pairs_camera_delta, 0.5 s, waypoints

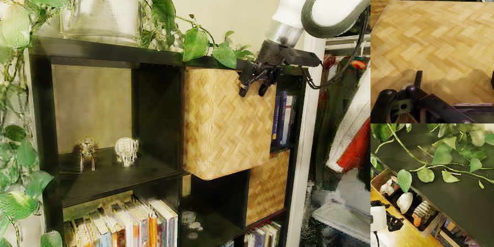R 204 -86 701, -29 80 52, -81 9 -57, 88. Camera -79, 3 -98 -19

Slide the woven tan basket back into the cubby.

position x=-22 y=-14 z=+28 rotation rx=+0.5 ry=-0.2 rz=+0.2 grip=-1
